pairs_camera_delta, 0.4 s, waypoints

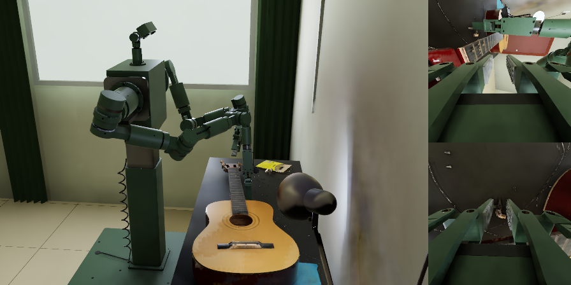R 152 236 1833, 5 98 17, -4 18 -98, 26. L 94 39 1968, -21 56 -80, -3 -82 -57, 27. Camera 891, 0 -94 -34

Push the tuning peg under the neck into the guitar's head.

R: position x=+0 y=+7 z=+1 rotation rx=+0.0 ry=-0.4 rz=-0.1 grip=-26 | L: grip=+2
